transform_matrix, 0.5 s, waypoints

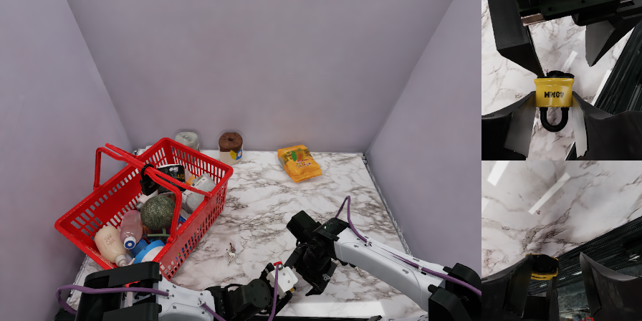R 156 -148 69, 0 1 -100, -64 -77 -1, 64. L 142 -95 70, 49 -79 -38, -85 -53 0, 44. Camera -79 30 826, 70 1 -72, 2 -100 1
right matrix: 0.768 -0.641 -0.001 0.156 -0.640 -0.768 0.013 -0.148 -0.009 -0.009 -1.000 0.069; gripper: 0.064
left matrix: 0.201 -0.848 0.490 0.142 -0.319 -0.529 -0.786 -0.095 0.926 0.002 -0.377 0.070; gripper: 0.044

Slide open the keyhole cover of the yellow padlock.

right matrix: 0.770 -0.638 -0.023 0.136 -0.638 -0.770 -0.010 -0.178 -0.012 0.022 -1.000 0.068
left matrix: 0.199 -0.843 0.500 0.143 -0.330 -0.538 -0.775 -0.092 0.923 -0.011 -0.386 0.067; gripper: 0.030
